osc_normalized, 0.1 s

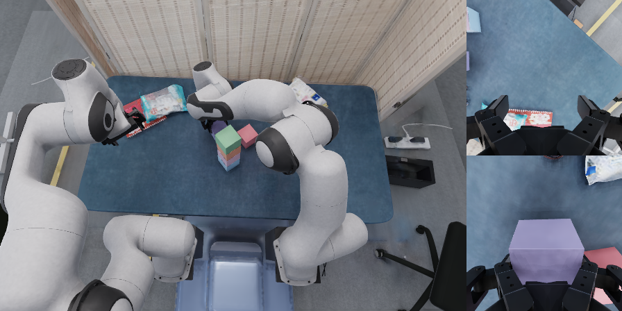R 494 90 83, -24 -13 -96, 48 -88 0, 64. L 311 360 365, 1 0 -100, -61 79 0, 85. Camera -39 12 1123, 36 0 -93, 3 -100 0

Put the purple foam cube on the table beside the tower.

[0.004, -0.003, -0.012, 0.000, -0.001, 0.038, 0.41, 0.000, 0.000, 0.000, 0.000, 0.000, 0.000, -1.00]
